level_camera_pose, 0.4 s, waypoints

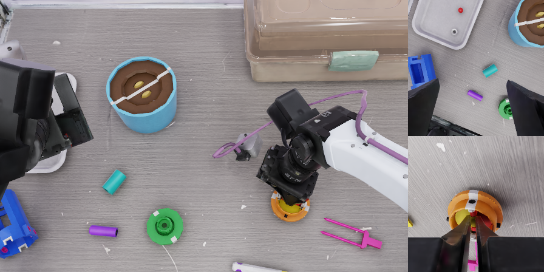R 134 820 250, -29 95 -7, 40 19 90, 8. L -269 598 287, -26 73 63, 93 1 38, 90. Camera 856, -3 90 42, 100 4 0
R534705313471595493540519590008 L433650322474573563593501538090

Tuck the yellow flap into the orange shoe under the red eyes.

R534705313478597511542499591001
